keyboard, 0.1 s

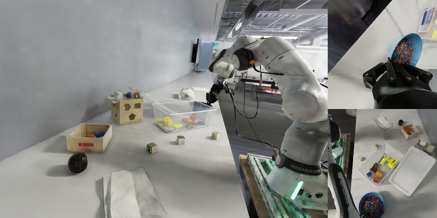R 365 303 1178, -38 90 -21, -78 -43 -45, 5. Camera 358, 2 29 96, 100 -8 0

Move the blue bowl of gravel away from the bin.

> z22
